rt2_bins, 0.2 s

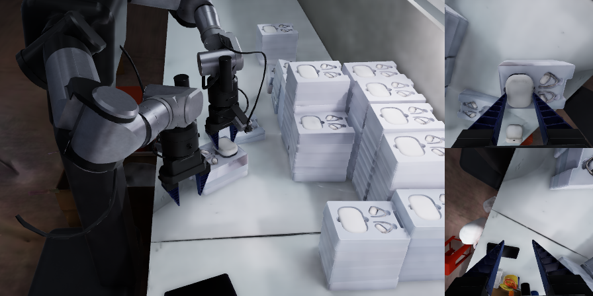R 231 -269 152, 1 1 -100, 86 51 1, 63. L 346 -2 110, 6 -9 -99, -85 -53 0, 57. Camera 266 -1056 935, 5 78 -62, 100 -7 0

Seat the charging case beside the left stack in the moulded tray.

0 128 128 128 128 128 128 99 128 128 125 128 128 128 215
